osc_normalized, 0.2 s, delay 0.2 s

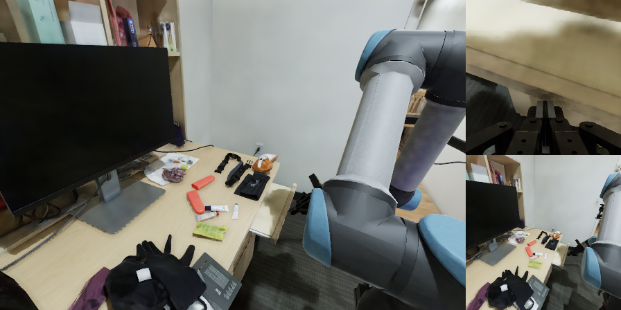R 448 232 -75, -26 68 -69, 94 35 -1, 1. Camera -303 222 533, 82 33 -46, 40 -92 6

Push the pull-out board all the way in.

[0.009, 0.202, -0.014, 0.234, 0.100, 0.001, 0.99]
